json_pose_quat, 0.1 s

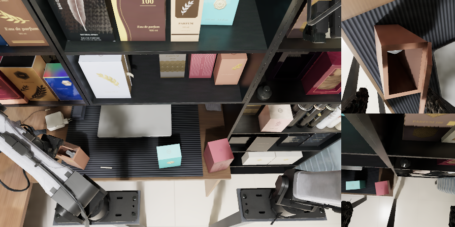R 276 -272 769, 47 0 -88, 0 -100 0, 94. L 244 481 195, 24 -11 -96, 90 -33 27, 58. Camera -88 49 1132, 47 -1 -89, -2 -100 0
{"right": {"position": [0.276, -0.272, 0.769], "rotation": [0.001, -0.970, 0.001, -0.244], "gripper": 0.094}, "left": {"position": [0.244, 0.481, 0.195], "rotation": [0.116, 0.813, 0.566, 0.068], "gripper": 0.058}}

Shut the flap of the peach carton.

{"left": {"position": [0.228, 0.480, 0.171], "rotation": [0.116, 0.817, 0.560, 0.068]}}
